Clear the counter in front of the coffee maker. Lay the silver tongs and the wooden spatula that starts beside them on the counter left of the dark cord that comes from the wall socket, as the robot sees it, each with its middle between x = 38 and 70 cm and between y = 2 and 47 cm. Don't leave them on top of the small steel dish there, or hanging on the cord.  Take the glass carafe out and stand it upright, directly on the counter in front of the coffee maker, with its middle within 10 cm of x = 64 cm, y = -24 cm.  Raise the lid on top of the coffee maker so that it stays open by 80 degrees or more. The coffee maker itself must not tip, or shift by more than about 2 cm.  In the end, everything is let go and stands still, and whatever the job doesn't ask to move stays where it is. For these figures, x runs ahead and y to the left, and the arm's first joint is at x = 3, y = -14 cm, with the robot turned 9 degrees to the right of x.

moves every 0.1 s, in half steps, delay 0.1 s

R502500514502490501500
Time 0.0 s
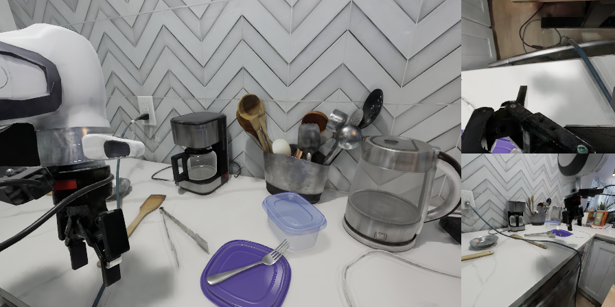C521 R447573313505596471415520549087e369472246

R505500527503482504500
R507500550506468505500
R514498569509456509500
R517498581511450510500
R517498586512448512500
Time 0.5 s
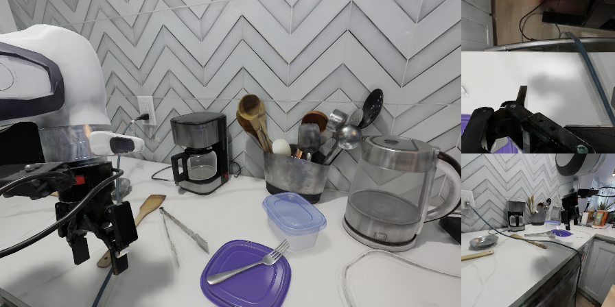C521 R447573318508596474408517536087e370471247

R519498586514448513500
R519498586514448513500
R519498586514446513500
R517498586514446513500
R516498587514446513500
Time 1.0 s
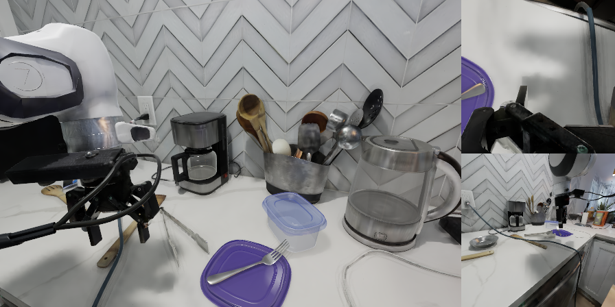C521 R449573331508598483401509505087e375471252

R519498586514446513500
R520500589514446513500
R521502592513446510500
R521510601513446510500
R522516608513448510500
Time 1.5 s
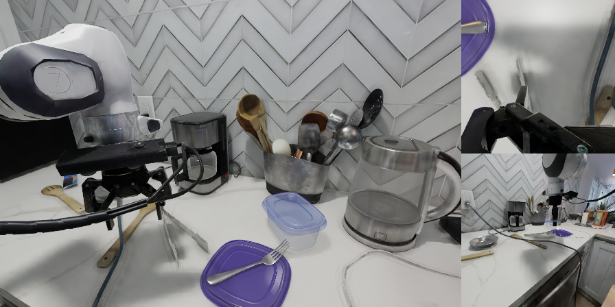C521 R451574343506599491403503475087e380471257

R522528608511454510500
R524534600509462509500
R524534589508470506500
R520524565506480505500
R518520555505486503500
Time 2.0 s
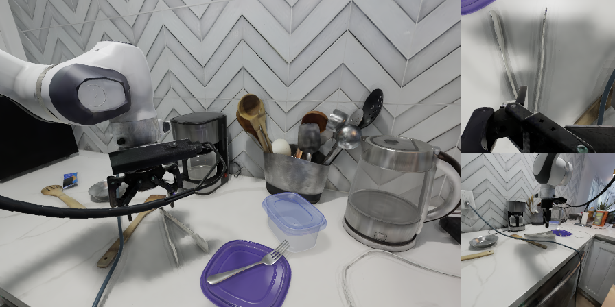C521 R453579360502600497414500449087e387472269

R514516549505490503500
R514514546506492501500
R511514543506494501500
R511512538506494501500
R509508533505496503500
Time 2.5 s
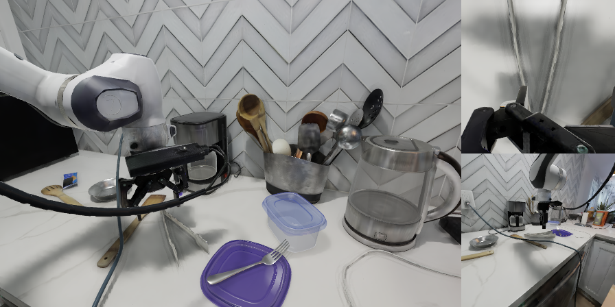C521 R455583365501600497417499444087e390474275

R508506530505496503500
R508506530506496501500
R508508530504496500500
R508510530
R507506528
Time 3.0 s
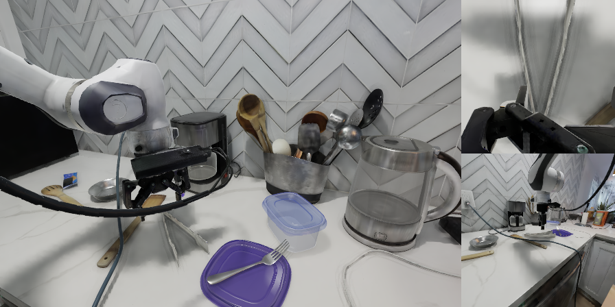C521 R455585368500600498418499443087e391475278

R507504523
R508500521
R506498520506498501500
R506496520506498501500
R505496518
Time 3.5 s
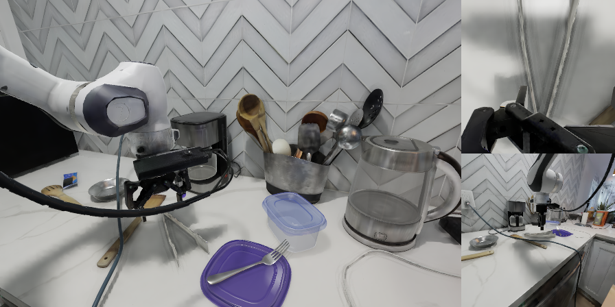C521 R456586369500600498418499443087e392475279

R505498513
R505500509
R502500505
hold
hold
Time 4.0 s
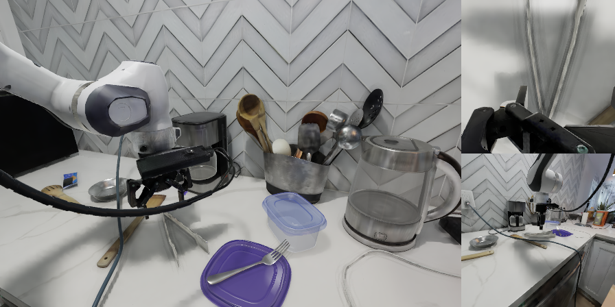C521 R456586371500600500418500442087e392476280

hold
hold
hold
R515520496500502500477
R532540493500504500477
R534562494500504500480
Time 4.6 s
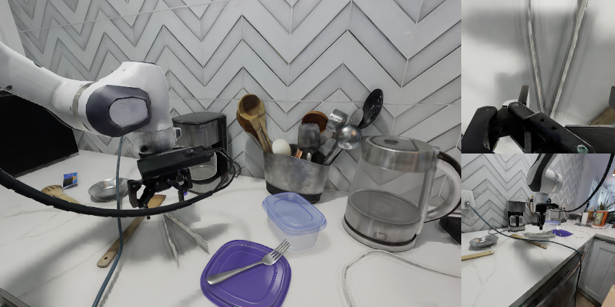C521 R456586371500600500418500443084e392476280

R529576494498504499491
R518570495
R509558495
R503534495
R501516494
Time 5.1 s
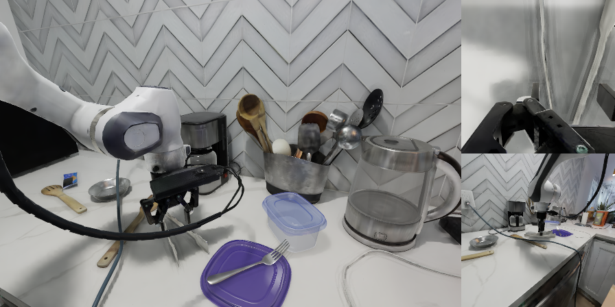C521 R461598371501600499417500444064e396479286

R499504493502500501460
R499500493502500501460
R498500490502500501460
R498500490502500501460
R498500490502500501460
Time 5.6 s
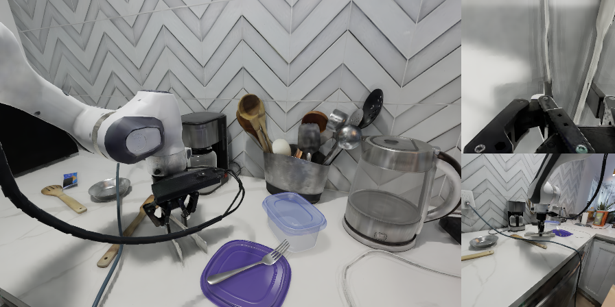C521 R462599371501600499417500444035e396479287

R495500491502500501470
R494500493500500500480
R494498495500500500486
R494498495499500502486
R494498495499500502486
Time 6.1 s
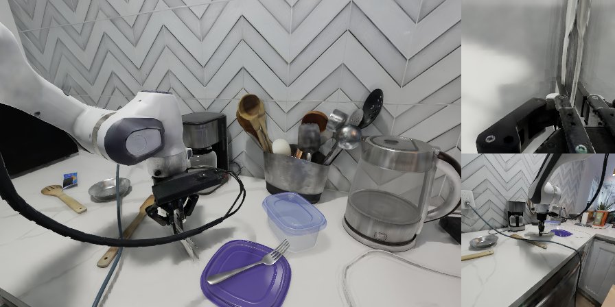C521 R462599371500600500417500444014e396479287

R494498495
R495498496
R496498498
hold
R498470499
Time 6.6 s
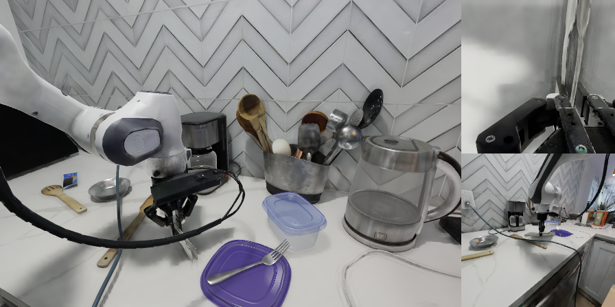C521 R462599370500600500417500444014e396479286

R500442500
R498412499
R502390501
R504394502
R506406501
R507440499
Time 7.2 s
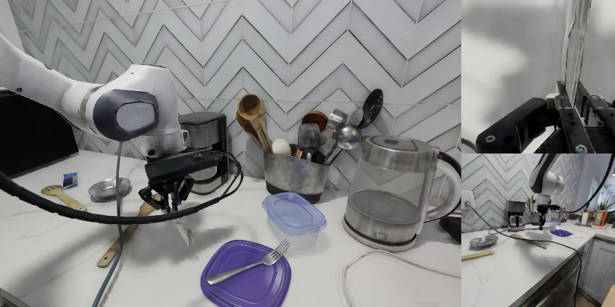C521 R460585370499600502417500444014e393476281

R509468500
R511488501495500497490
R513494502495500497490
R513496502495500497490
R512496503495500497490
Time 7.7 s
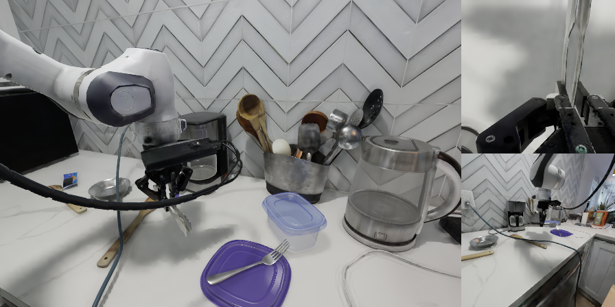C521 R460580370499600502417500444014e392475278

R511496505
R508500506
R505504504
R503504504
hold
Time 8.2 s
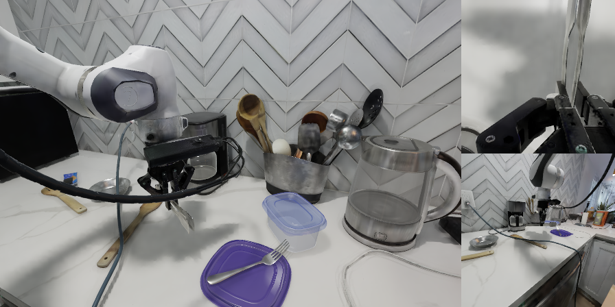C521 R461579370500600500417500444014e392476279

hold
hold
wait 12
R471498502
R444498507500496500490
R416500509
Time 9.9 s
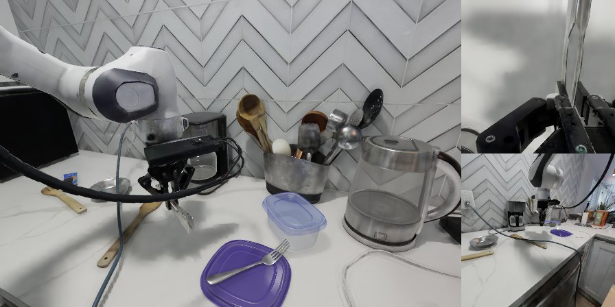C521 R460580371500600500417500444014e392476279

R400502510500494500490
R395502508501492498490
R424502502
R427502501
R426502503503496499490
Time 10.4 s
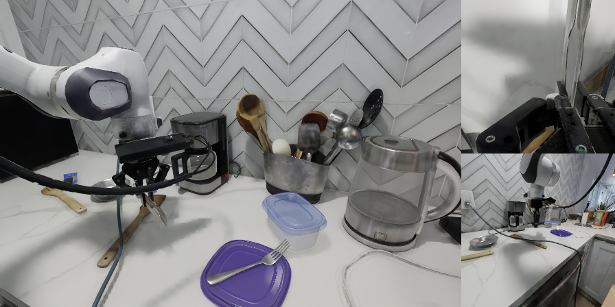C521 R444579374500600498420499440014e388474276

R414504508503494499490
R430504507503496499490
R428504508504496497490
R425504509505494498490
R413504510505494498490
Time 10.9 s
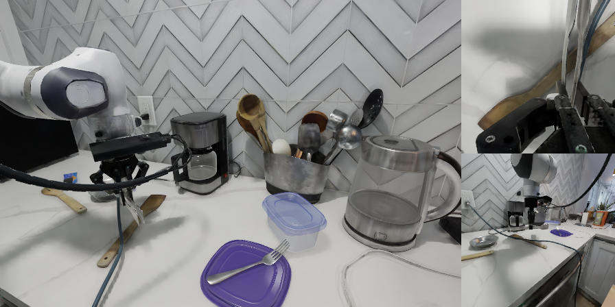C521 R430579375499600498422498438014e385473273

R431504510505496498490
R429506511505496498490
R426506511505496498490
R415506515505494498490
R431506514507496499490
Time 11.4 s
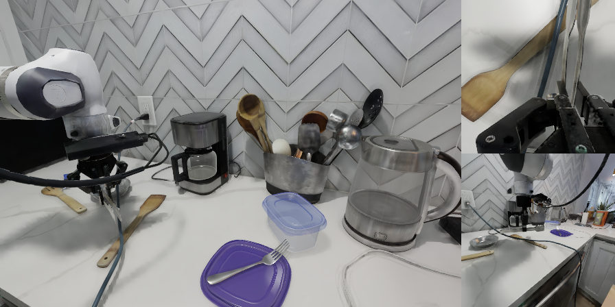C521 R416579377499600497424498435014e382472271

R429506515507496499490
R426506516507496499490
R414506517507494499490
R432506517507496499490
R428506517507496499490
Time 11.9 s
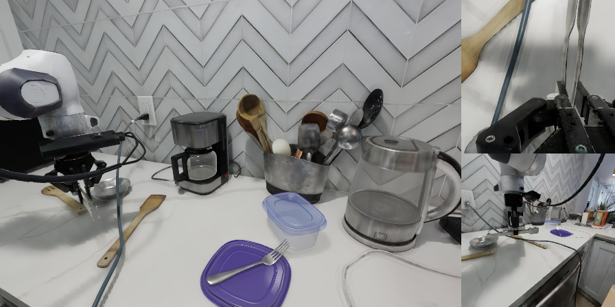C521 R401579379500600497426498432014e379472270

R425506518506496501490
R414506519506494501490
R432506517508496502490
R429514519508496502490
R426522520508496502490
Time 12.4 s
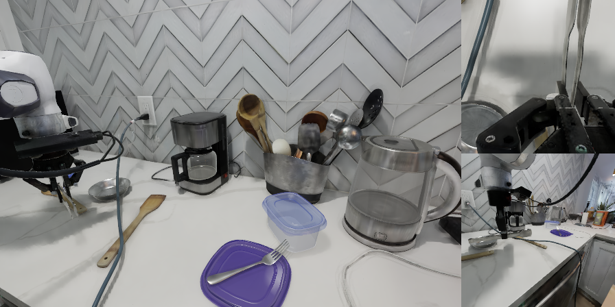C521 R387579381501600497429498430014e377472270

R415532522506496501490
R433530519505496503490
R444550520505496503490
R458562522505498503490
R463570522
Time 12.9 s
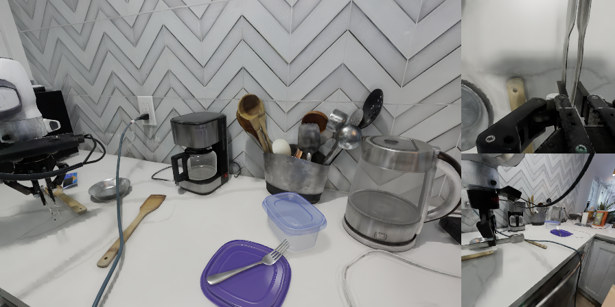C521 R375581382501600498431499428014e376472271

R471560519
R480556519
R485550517
R490546517
R490542515
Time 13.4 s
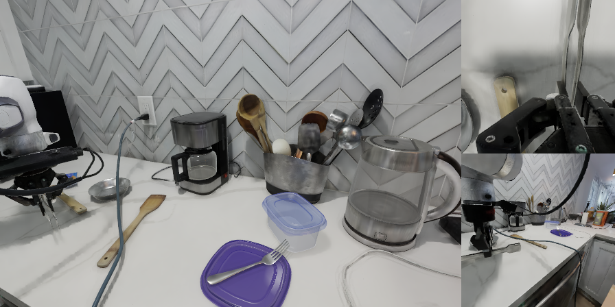C521 R371591383500600497431498427014e376473276

R491538514
R491530514
R491530514
R492530512506498501490
R492532512
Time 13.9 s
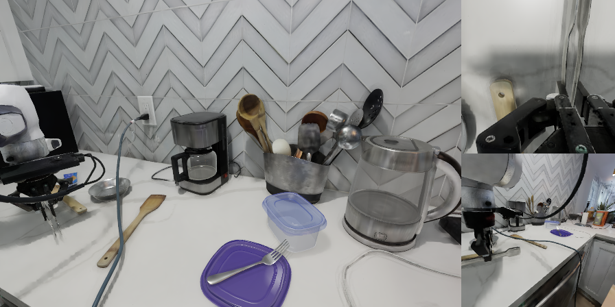C521 R371595383500600497431498427014e377474279

R492532512
R492528512
R492522512
R492518512506500501540
R494514513506500501540
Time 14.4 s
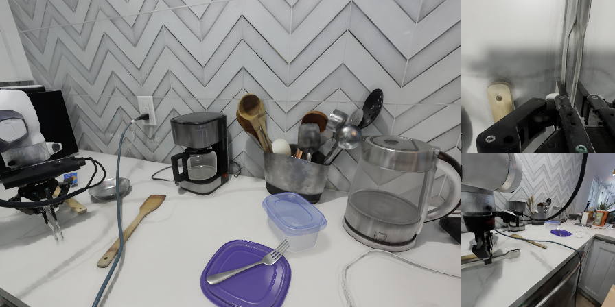C521 R371597383500600498432499427014e377474280

R495514511504500500540
R496512509504500502539
R497510505502500501529
R501506503502500501519
R502502501500502500510
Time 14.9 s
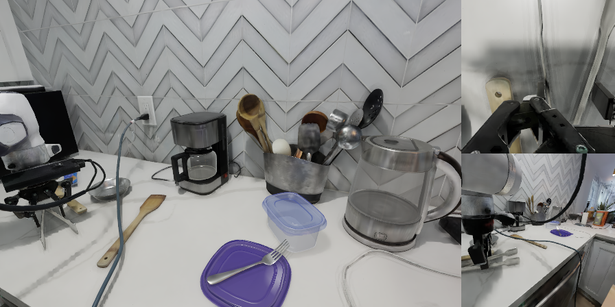C521 R370599384500600500432500427059e377475281

hold
hold
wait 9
R500470500
R500442500
R516402499500506500500
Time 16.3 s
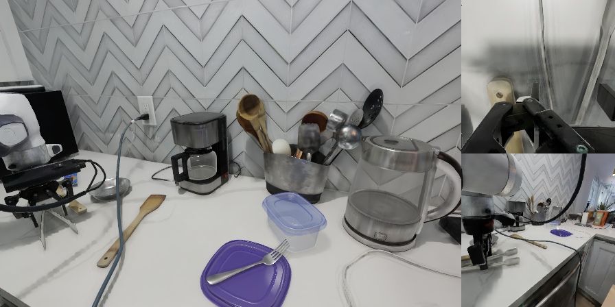C521 R370598385500600500431500427064e377475280

R531368495497512501500
R554382493499524502495
R572408492498534504495
R569444490498534504500
R575472491496538505500
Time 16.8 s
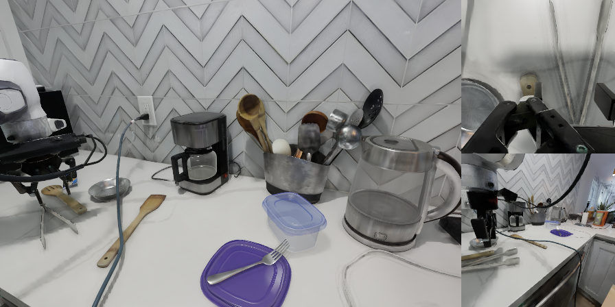C521 R379581386502600502423503436059e377473273

R579488493496540505500
R564492495497534505500
R570492498497536505493
R575494500497540505493
R563494503497534505495
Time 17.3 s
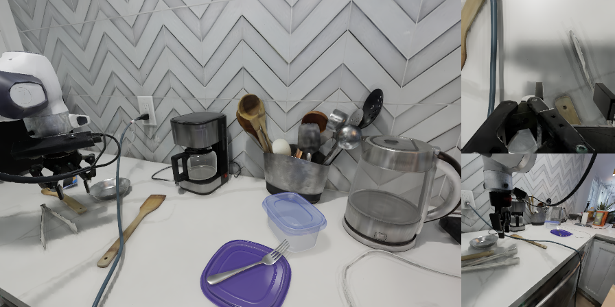C521 R392579385502600501412503453057e378472272

R569496504497536505500
R574498506497540505500
R564498506496534505500
R570498507496536505493
R576498507496540505493
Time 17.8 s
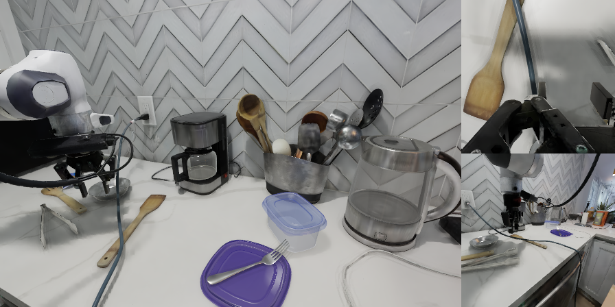C521 R408579385502600502403503477051e381473274

R565498507497534505494
R574500506497536505500
R579502506496538505500
R568502506496534505500
R561524507496530505494
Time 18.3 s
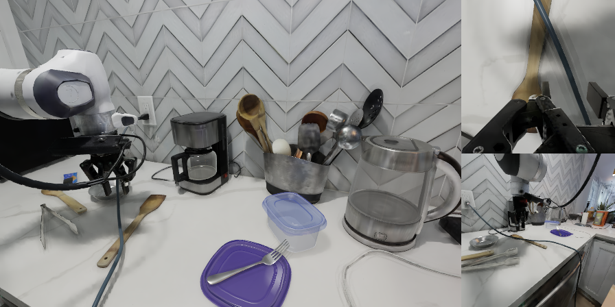C521 R422579386502600502400502501044e384474277

R550540506497526505494
R543548507497522505500
R530536512500514504500
R519534516501508503500
R510532516
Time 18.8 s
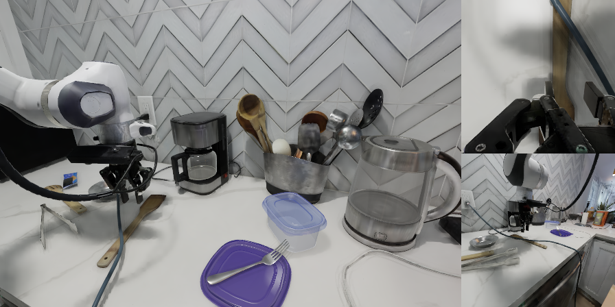C521 R430585385501600499401501515038e387476282

R507532514
R505530513
R504528511
R505520509
R504518506
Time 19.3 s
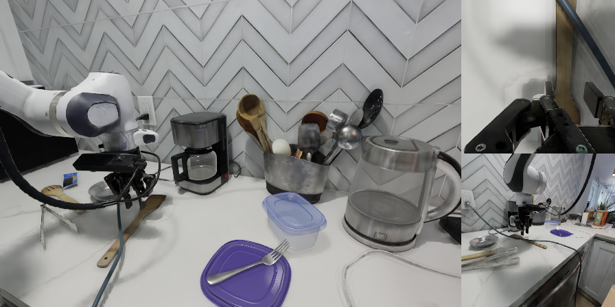C521 R431590386501600498401501516038e389477285

R502518505
R502520505
R503522504
R501516503
R501512503
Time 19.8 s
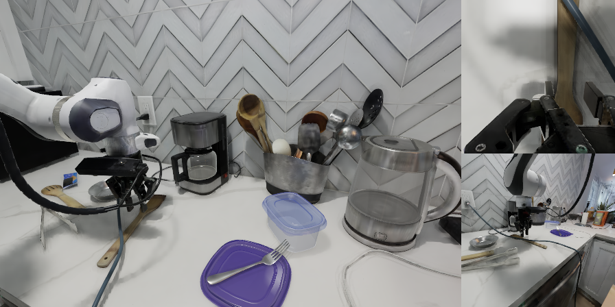C521 R431593386501600498401501516038e389478286

R501506503
R501504503
R501504503
R501504503
R502504501
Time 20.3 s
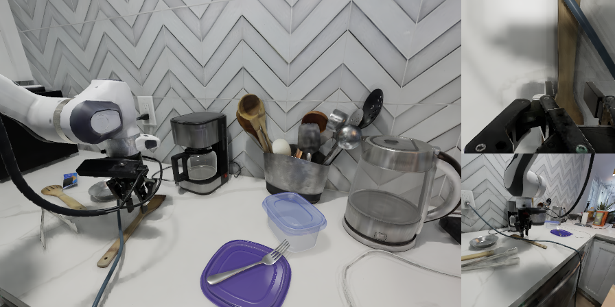C521 R431594386501600498401501516038e390478287

hold
hold
R496500503
R496500503
hold
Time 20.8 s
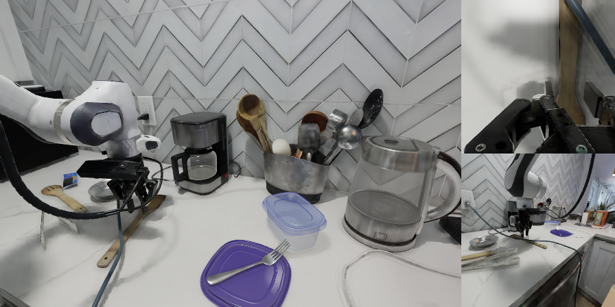C521 R432594386501600500401501517038e390478287

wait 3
R500506500
R497512501500496500500
R497516501500494500500
R495518502
R496520500
